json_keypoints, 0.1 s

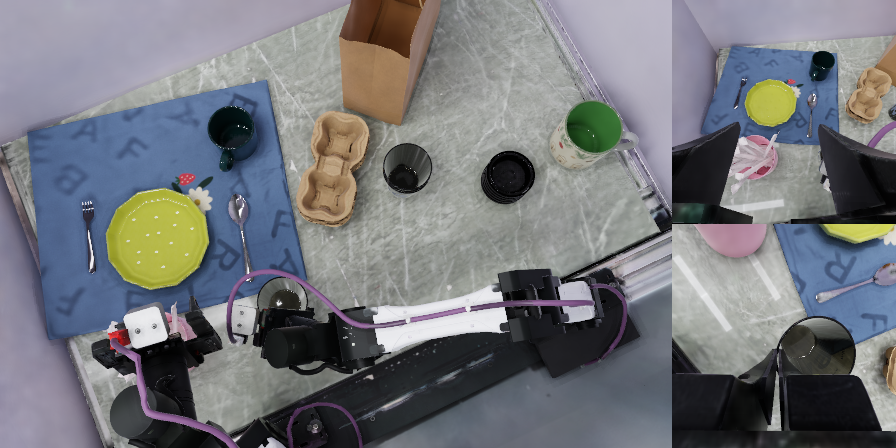R 187 207 117, 46 53 -71, 83 -54 14, 4. L 242 328 375, 94 -11 -32, -12 -99 0, 87. Camera 66 139 1309, 20 -8 -98, -42 -91 -1
{"right": {"points": [130.9, 143.8, 202.3, 176.8, 213.5, 115.2, 196.6, 200.5, 118.5]}, "left": {"points": [129.1, 341.3, 413.2, 236.0, 275.0, 374.9, 248.3, 381.5, 375.2]}}

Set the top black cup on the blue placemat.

{"right": {"points": [127.8, 144.4, 187.6, 173.9, 213.7, 100.5, 191.8, 202.3, 103.6]}, "left": {"points": [129.2, 341.2, 413.0, 236.1, 275.1, 374.8, 248.4, 381.6, 375.1]}}
